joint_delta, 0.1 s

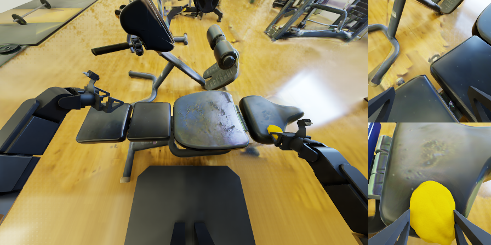R joints 29 39 -15 -107 -42 1 36, 418 -433 10, 74 0 -67, -1 -100 0, 55. L joints 10 -52 -5 92 56 -28 -50, 560 361 110, 62 -41 -67, -55 -84 0, 99. Torso joints 240. Base. Camera 217 27 479, 50 0 -87, 0 -100 0

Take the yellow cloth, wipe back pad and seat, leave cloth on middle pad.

R511505478468481488532496 L500500500500500500500501 B500500500
